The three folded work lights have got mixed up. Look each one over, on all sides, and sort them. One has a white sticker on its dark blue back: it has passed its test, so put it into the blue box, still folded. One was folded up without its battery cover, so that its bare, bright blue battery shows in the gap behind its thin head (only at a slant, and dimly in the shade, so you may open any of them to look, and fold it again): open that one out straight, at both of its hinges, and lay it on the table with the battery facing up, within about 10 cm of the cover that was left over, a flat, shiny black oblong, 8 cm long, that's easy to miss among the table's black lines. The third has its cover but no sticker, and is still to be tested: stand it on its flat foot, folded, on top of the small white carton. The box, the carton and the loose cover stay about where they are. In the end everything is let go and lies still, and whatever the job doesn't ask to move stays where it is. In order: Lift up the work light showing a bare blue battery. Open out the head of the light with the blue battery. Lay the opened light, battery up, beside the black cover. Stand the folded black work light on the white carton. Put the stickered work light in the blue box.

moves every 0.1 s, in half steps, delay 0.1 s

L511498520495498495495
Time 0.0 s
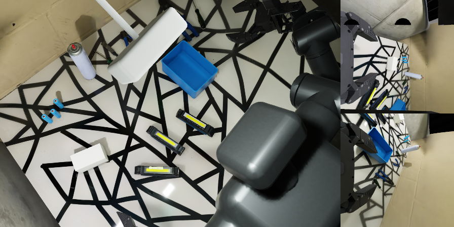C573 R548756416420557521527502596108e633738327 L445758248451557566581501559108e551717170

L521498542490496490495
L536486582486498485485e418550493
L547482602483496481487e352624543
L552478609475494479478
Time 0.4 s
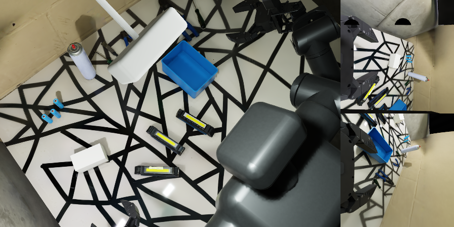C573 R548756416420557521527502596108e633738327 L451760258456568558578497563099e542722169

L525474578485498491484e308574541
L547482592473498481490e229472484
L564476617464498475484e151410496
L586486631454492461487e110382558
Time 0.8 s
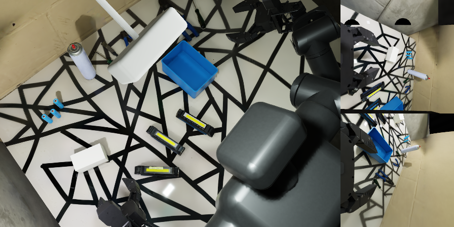C573 R548756416420557521527502596108e633738327 L455755275458571557576494565080e515733174

L603518618438486450478e110368633
L604554586418480445484e132316696
L603594551402472448487e182294731
L599626526389466452494e225268764
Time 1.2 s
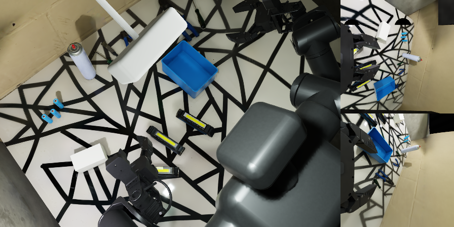C573 R548756416420557521527502596108e633738327 L471742306476572566579476556059e477728186

L597662503376462455500e277284781
L594690488368460464500e328302790
L592704484367460472500e380332795
L590708486371464481500e432364789
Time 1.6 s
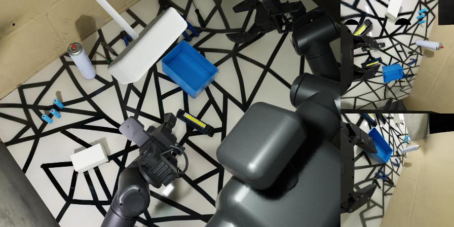C573 R548756416420557521527502596108e633738327 L494746321502586552572463559055e457720214

L586694495384470489500e480400769
L583662515410478494500e526442728
L573600537448486495500e552484654
L572556550474490487500
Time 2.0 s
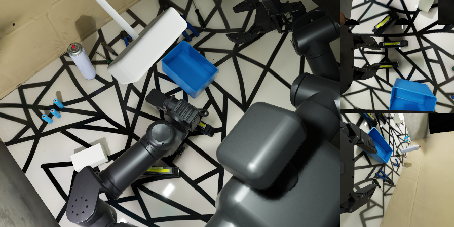C573 R548756416420557521527502596108e633738327 L515774325513599496559496581055e454709254

L556536539486492487500
L544528526490494488500
L522514512495498495500
L507504505e504494511
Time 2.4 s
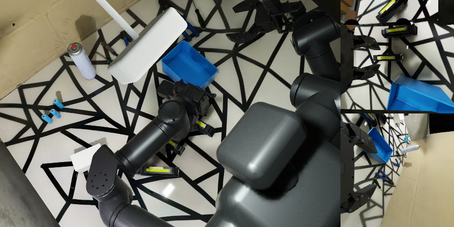C573 R548756416420557521527502596108e633738327 L525781332521597487555500584055e462712266

Le497492504
hold
hold
hold
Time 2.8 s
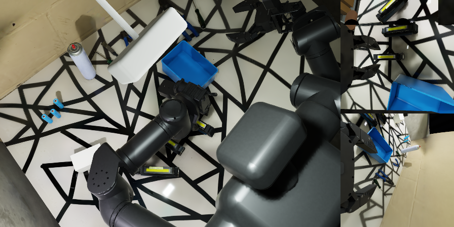C573 R548756416420557521527502596108e633738327 L526781332521597486555500584055e463712267

L505524497498498500500
L509548494
L515564486498496500500
L517566485
L515552486
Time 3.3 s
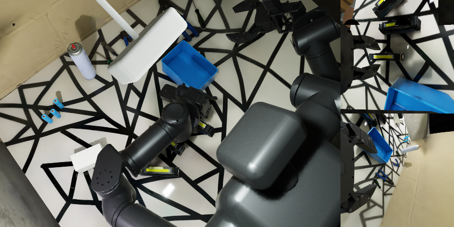C573 R548756416420557521527502596108e633738327 L527790331521597487553500585055e464715267

L510538490
L507520497500500498460
L505508497500500498460
L502502498500500500460
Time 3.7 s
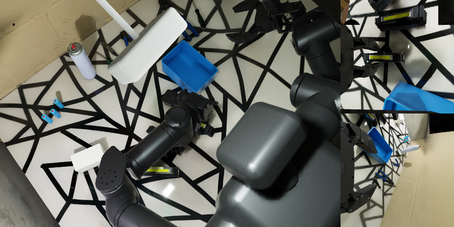C573 R548756416420557521527502596108e633738327 L529797330522597486553500585041e466718266

L500502498500500500466
L500502498500500500466
L500502498500500500466
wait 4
L500472498
L500444500
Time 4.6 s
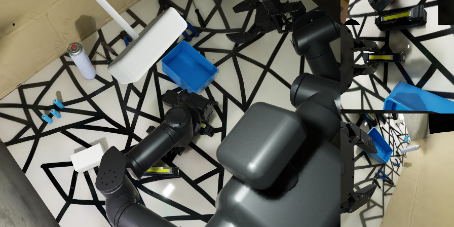C573 R548756416420557521527502596108e633738327 L529797330522597487553500585036e466718266

L496426511510510500490
L487426516518518499490
L479434515524524500490
L476438518529530499490
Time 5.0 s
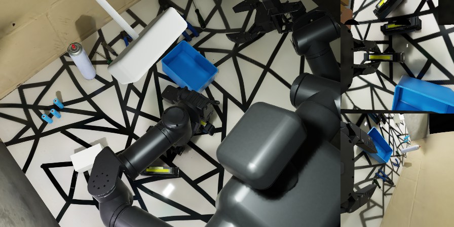C573 R548756416420557521527502596108e633738327 L528785330521597491560495580036e461713264

L474438520533534500490
L472436521536536500490
R491492484497494506500 L472436519536538500490
R481484470494486511500e508494501 L470438519535538500490e466450465
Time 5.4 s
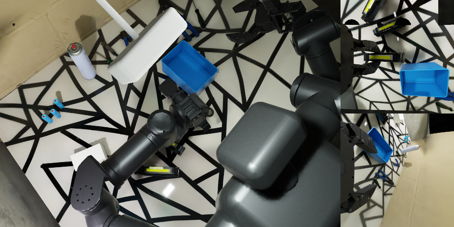C573 R547755415420556520526503597108e633738327 L523774332522597508577478560036e454706257

R470476452488478520492e506496501 L468436521536538500490e470452466
R466472439486472524492 L468436521536538502490
R459466432483468527488 L471438517534538502490
R456462429483468529491 L470436519535538500490
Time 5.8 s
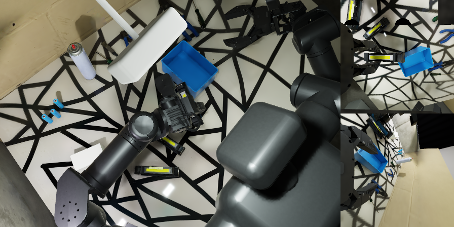C573 R541750404410545500507514599102e633738327 L519762335528593525590466528036e448698250

R454462427483466529489 L466436520536536500490
R453464424482466531492 L466436520536536500490
R452464426482466531489 L468436519535536500490
R453462424482466531492 L468434521534536502490e494502477
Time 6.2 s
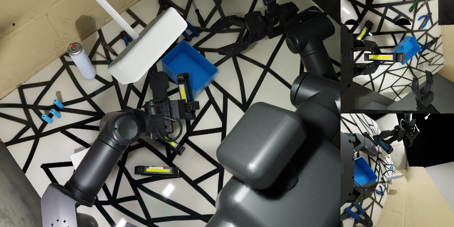C573 R531742388407523473478525594090e629740329 L513751338538584538592462492036e445693243

R452460426482466531489e478508518 L468434519536536500490e498508477
R453460424482466531492e480506521 L472434517535536498490
R455464425483464527489 L473438515533534500490
R453464422483464529492 L479438515533534500490
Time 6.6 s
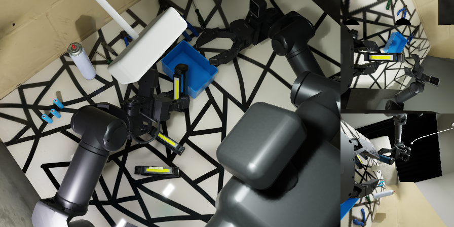C573 R522734372414497449450528582078e624742332 L507740341549574546586469459036e444694239

R454462429483468529490 L484450511527526499490
R457466433483470527493e469506525 L490460508520520500490
R468474452488478520493e486498530 L495478505510510500490
R478488466494484511500 L498490502
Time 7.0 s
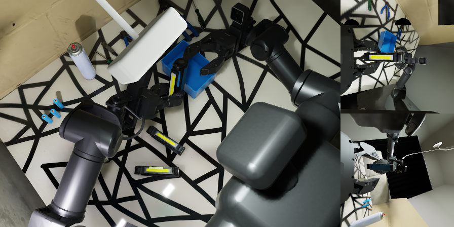C573 R514726358430475433428524566068e617745335 L504732343558566548577476440036e444693235

R489492484497492506500 L500492502
R497496495 L500492502
L502492502
L502492502
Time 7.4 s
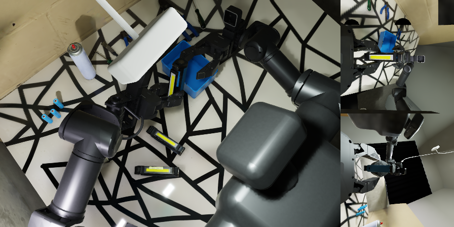C573 R512725355434471430424523561065e615745337 L504732343558566548576476440036e444693235

L502494502
L500494502
L500496502
hold
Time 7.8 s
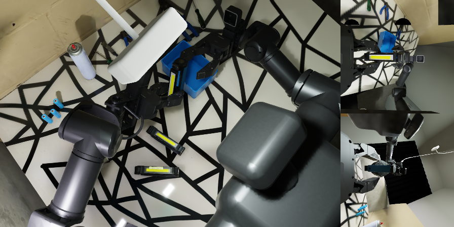C573 R512725355435471430424523561065e615745337 L504731343558566548577477440036e443693235

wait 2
R487492483
R473484469
R467482459
R467482459e503498505
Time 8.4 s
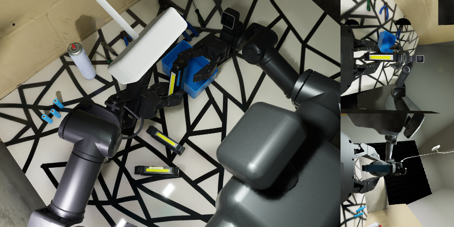C573 R508723352434471430424523561065e614745336 L504731343558566548576477440036e443693235

R473486467500498500500e506496509
R483494472
R490498486500498500460
R497498495500500500460
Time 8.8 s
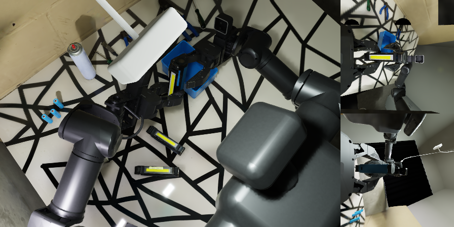C573 R504721346435470430424523561061e614745336 L504731343558566548576477440036e443693235

R500500500500500500460
R500500500500500498462
R500500500500500498466
R500500500500500500466
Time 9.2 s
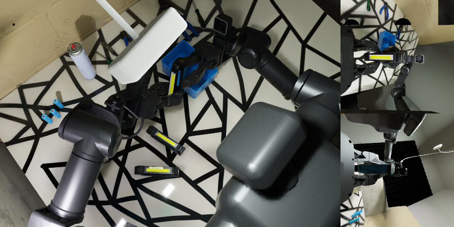C573 R503720346435470430424523560035e614745336 L504731343558566548576477440036e443693235

R500500500500500500466
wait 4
L500500500500500500521
L500500500500500500521
L500500500500500500519
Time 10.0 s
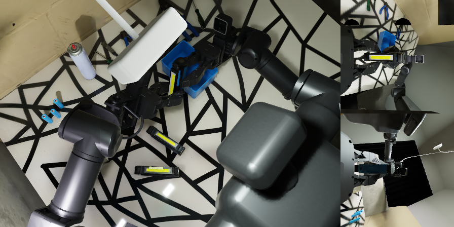C573 R503720346435470430424523560035e614745336 L504731343558566548576477440042e443693235

L500502498500500500509
hold
hold
hold
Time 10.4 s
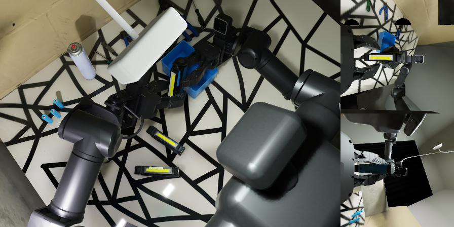C573 R503720346435470430424523560035e614745336 L504731343558566549576477440056e443692234

hold
L486480487
L472458475
L463422481507498497500
L463400489511498494500
L470412499511498494500
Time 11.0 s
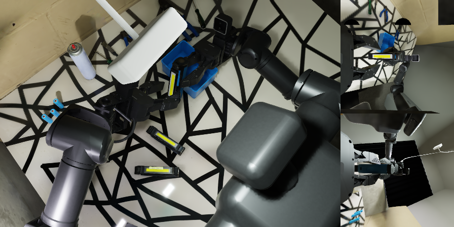C573 R503720346435470430424523560035e614745336 L499720339559563550576476439056e442689230

L477434504509496496500e499496494
L489468502e500506500
L498488502
hold
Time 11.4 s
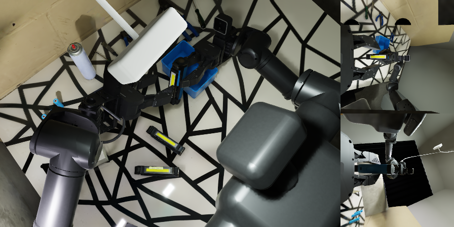C573 R503720346435470430424523560035e614745336 L495709339560559554577478440056e442687228

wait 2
L518520515
L535542531
L539546529
L530536524
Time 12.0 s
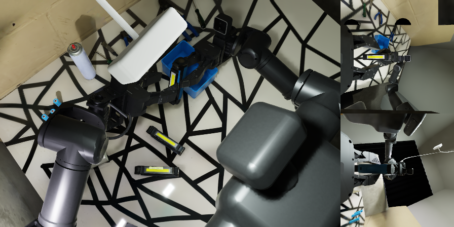C573 R503720346435470430424523560035e614745336 L499714343560559554577478440056e443689231

L514516515498500498460
L505506505498500498460
L498502500500500500460
L500502500500500500471
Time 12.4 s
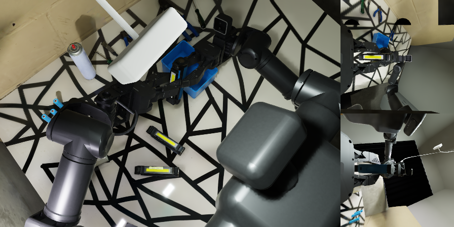C573 R503720346435470430424523560035e614745336 L502717346560559554576477440027e443692234

L500502500500500500477
L500502500500500500477
L500500500500500500477
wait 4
L488500486505498497506
L477498471510496492500
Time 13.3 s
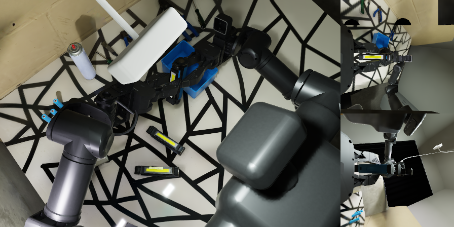C573 R503720346435470430424523560035e614745336 L502717345561558554576477440025e443692233

L467502457514496488500
L465508455516494489500
L468516454514494488500
L470520454514494488500
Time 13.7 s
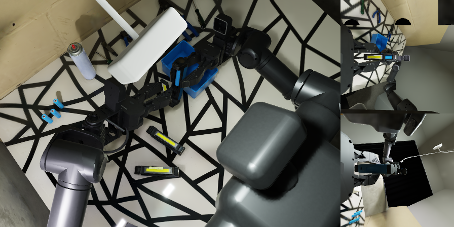C573 R503720346435470430424523560035e614745336 L496717338563547562576477439025e444697217

L474528455515494486500
L476534455515494486500e530528426
L480534462512496490500e527524442
L485532469508496491500
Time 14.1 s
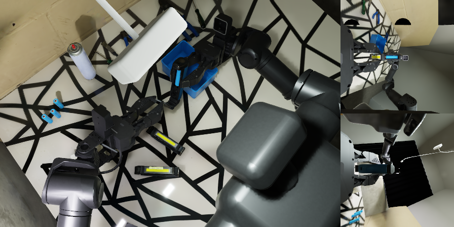C573 R503720346435470430424523560035e614745336 L490722329564533569576478439025e449701202

L493518484503498494522
L497510493500500498522
L498500500500500500518
L498500502500500500507
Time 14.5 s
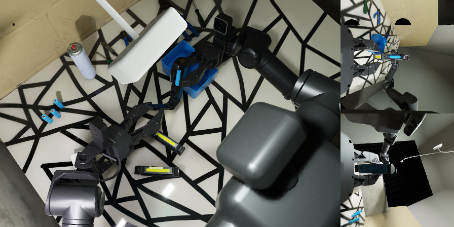C573 R503720346435470430424523560035e614745336 L489725326565529570576477440042e451702197

hold
hold
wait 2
L504476513
L506452525
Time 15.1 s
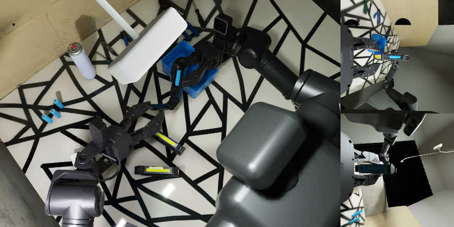C573 R503720346435470430424523560035e614745336 L489725327565529570576476440046e451702198

L508432536
L511428539
L508434536
L505442529
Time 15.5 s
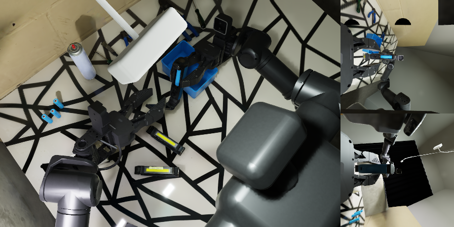C573 R503720346435470430424523560035e614745336 L491713333565529570576476440046e448701204

L501468516
L499488506e501508508
Le502510502
hold
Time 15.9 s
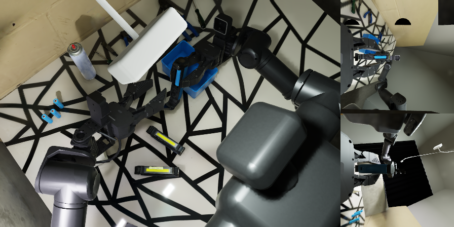C573 R503720346435470430424523560035e614745336 L491707336565529570576477440046e447701209

hold
hold
L500500500500500500463
L500500500500500500463
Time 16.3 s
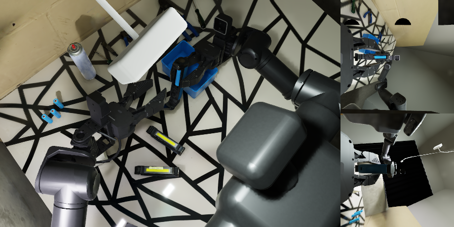C573 R503720346435470430424523560035e614745336 L491707336565529570576477440041e447701209

L500500500500500500471
L500500500500500500489
hold
hold
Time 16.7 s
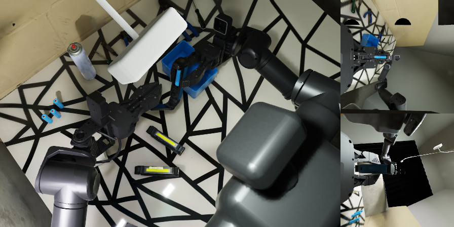C573 R503720346435470430424523560035e614745336 L491707336565529570576477440007e447701208

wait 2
L497522485
L493544472
L485560457
L483562448
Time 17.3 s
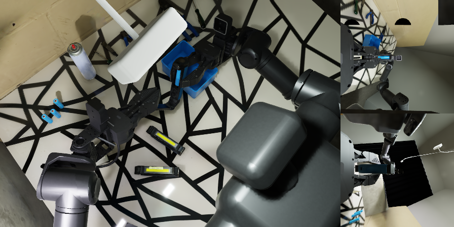C573 R503720346435470430424523560035e614745336 L490712333565529571576478439007e449702204

L481566448
L485570450
L490574454
L491578458
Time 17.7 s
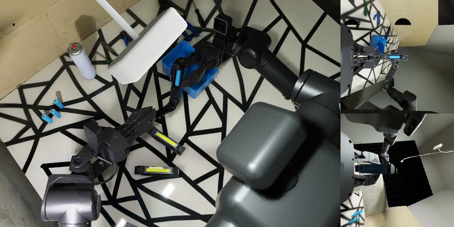C573 R503720346435470430424523560035e614745336 L486725323565529570576478439007e453702194

L498580465e521522475
L503582472e521528483
L515580486
L521582494
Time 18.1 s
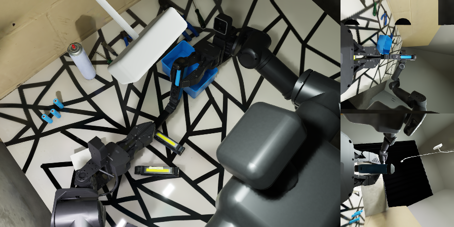C573 R503720346435470430424523560035e614745336 L486740317565529570576478439007e456706190

L533578506
L538574517
L542560526
L543552530
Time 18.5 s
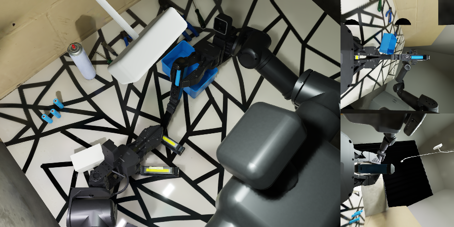C573 R503720346435470430424523560035e614745336 L491754318564530571576478439007e458713192

L536534527
L527522521e513532517
L495502493e510506492
L470486466
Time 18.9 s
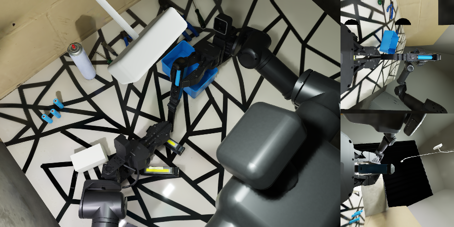C573 R503720346435470430424523560035e614745336 L498762324565530570576477439007e461720198

L466462476500498500509
L480444496500500500509
L499414530502500502526
L507396552499500504522
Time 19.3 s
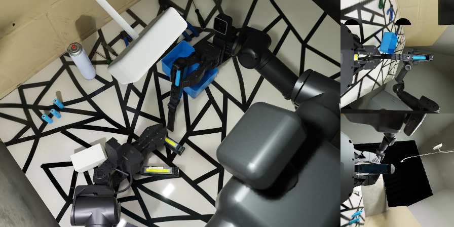C573 R503720346435470430424523560035e614745336 L493754321565530570576475440016e459716195

L518386560501502504534
L516386560503502505525e480506557
L512412545502502502525e485508550
L508430534504502501515
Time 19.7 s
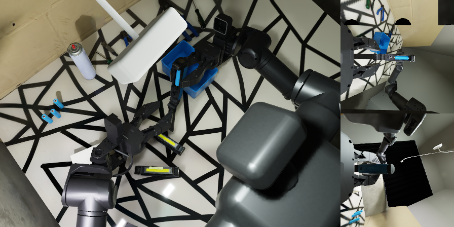C573 R503720346435470430424523560035e614745336 L496735332564532570577476440051e455715202

L503466517502500502508
L501486506
hold
hold
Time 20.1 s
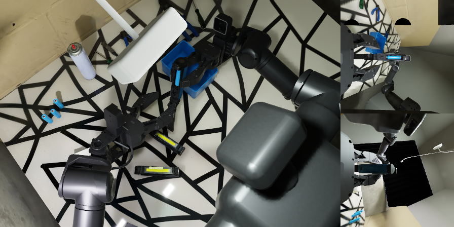C573 R503720346435470430424523560035e614745336 L497729335564532570577477440061e454715206

hold
hold
hold
hold
